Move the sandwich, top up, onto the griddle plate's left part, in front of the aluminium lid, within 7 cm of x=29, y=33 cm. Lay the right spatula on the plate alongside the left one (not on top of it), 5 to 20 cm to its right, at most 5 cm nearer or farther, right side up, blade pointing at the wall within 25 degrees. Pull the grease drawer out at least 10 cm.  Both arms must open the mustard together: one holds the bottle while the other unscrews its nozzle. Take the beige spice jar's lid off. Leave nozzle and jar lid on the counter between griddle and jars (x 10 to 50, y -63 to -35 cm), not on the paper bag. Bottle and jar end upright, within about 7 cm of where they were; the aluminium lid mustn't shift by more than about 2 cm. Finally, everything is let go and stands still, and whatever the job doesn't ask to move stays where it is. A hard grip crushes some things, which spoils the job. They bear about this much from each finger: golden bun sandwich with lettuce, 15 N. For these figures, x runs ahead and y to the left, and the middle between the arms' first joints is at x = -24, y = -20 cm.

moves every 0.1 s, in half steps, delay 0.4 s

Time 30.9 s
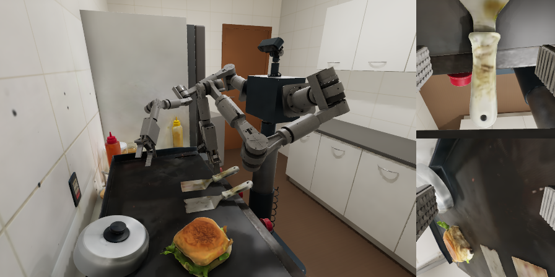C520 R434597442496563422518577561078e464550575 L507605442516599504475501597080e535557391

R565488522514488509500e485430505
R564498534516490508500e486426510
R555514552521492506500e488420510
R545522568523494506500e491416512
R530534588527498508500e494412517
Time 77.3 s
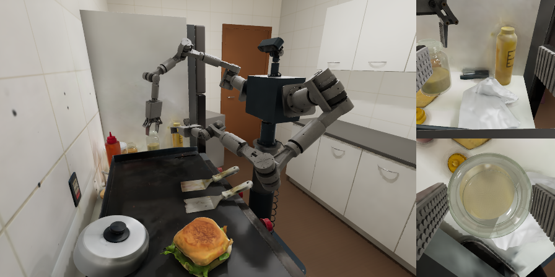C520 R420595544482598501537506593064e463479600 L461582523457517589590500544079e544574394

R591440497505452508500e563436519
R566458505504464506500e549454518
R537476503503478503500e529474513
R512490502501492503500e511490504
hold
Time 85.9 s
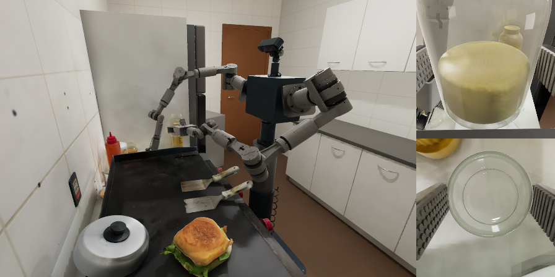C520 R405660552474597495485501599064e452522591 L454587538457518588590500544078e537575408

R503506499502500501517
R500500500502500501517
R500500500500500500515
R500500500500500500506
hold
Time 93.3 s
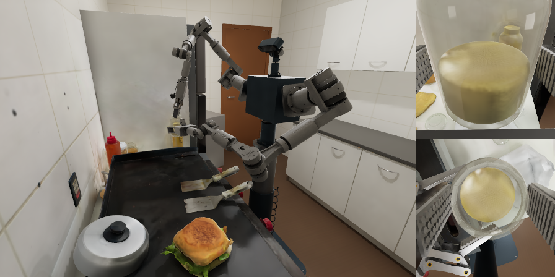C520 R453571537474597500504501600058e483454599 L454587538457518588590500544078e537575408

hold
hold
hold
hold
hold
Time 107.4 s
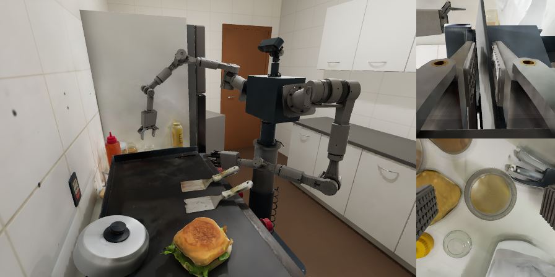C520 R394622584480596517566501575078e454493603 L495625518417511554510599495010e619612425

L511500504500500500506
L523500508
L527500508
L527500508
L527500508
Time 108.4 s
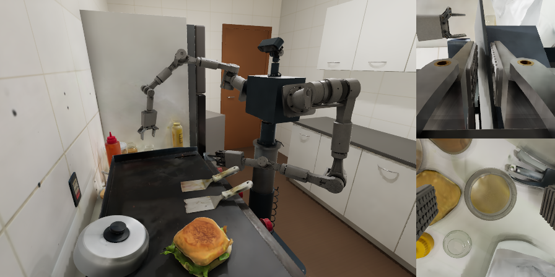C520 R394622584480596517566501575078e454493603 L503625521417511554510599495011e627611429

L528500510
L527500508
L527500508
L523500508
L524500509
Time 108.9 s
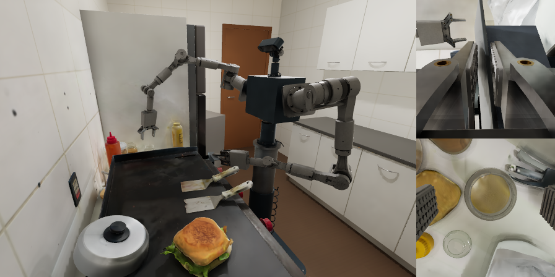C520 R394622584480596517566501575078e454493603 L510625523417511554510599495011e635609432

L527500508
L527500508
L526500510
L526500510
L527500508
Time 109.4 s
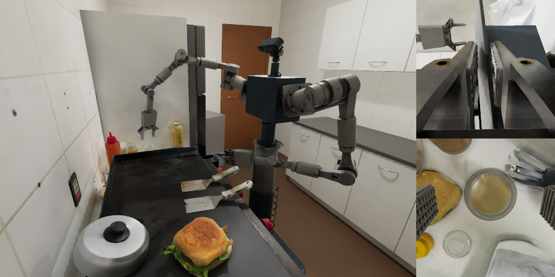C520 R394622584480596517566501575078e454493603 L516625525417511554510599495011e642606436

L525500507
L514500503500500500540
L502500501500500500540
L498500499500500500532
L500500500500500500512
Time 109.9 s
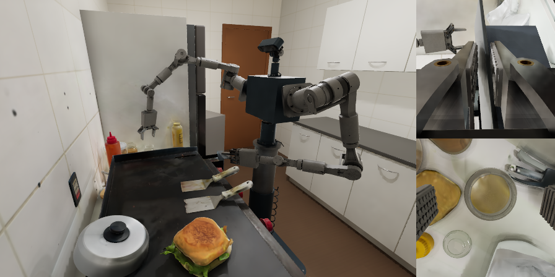C520 R394622584480596517566501575078e454493603 L523625528417511554510599495011e649603440

hold
hold
hold
hold
L511498493
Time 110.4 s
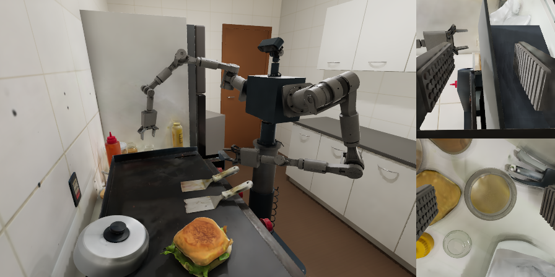C520 R394622584480596517566501575078e454493603 L523625528417511554510599495050e651602440

L520498486
L523498485
L523498485
L522498487
L522498487
L519498488
L517492489
L517484489
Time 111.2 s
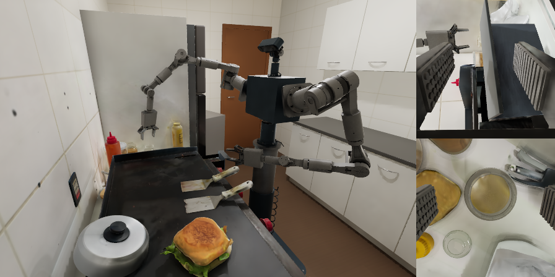C520 R394622584480596517566501575078e454493603 L529624524417511554510599495050e656599438

L519482488
L519482488
L519482490
L519482490
L514490492
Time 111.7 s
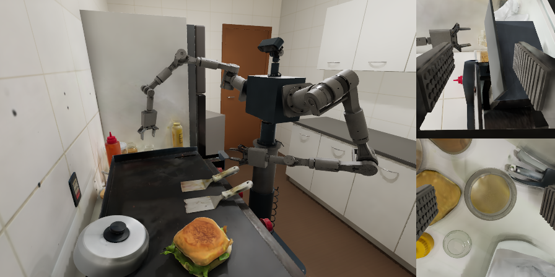C520 R394622584480596517566501575078e454493603 L533620521416510554509599495050e661595436

L505498498
hold
hold
hold
hold
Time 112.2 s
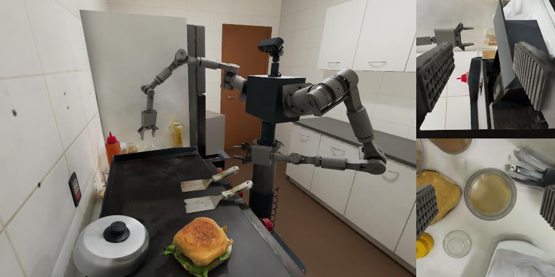C520 R394622584480596517566501575078e454493603 L536617519416511554509599495050e664593433

hold
hold
hold
hold
hold
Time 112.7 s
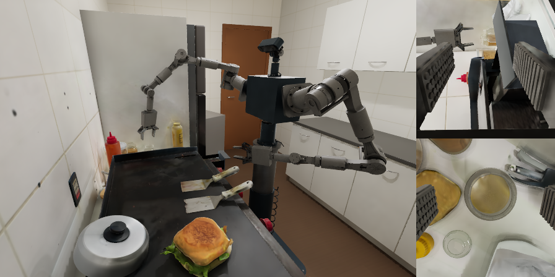C520 R394622584480596517566501575078e454493603 L537617519416511554509599494050e664593433

hold
hold
hold
hold
hold
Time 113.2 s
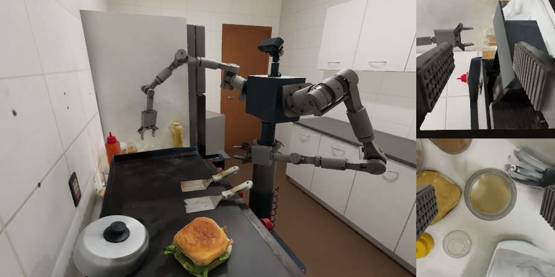C520 R394622584480596517566501575078e454493603 L537617519416511554509599494050e664593433

done
